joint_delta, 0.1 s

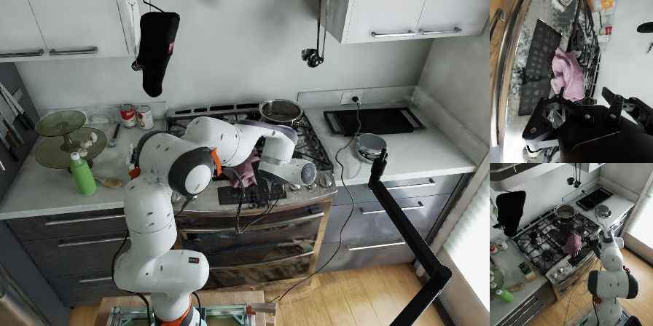R joints -1 7 -47 -127 77 116 -36, 518 -295 157, 74 40 -54, 47 26 84, 88. Camera -508 -210 1044, 76 -2 -65, -2 -100 0

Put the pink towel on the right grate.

R482540499528534466491500
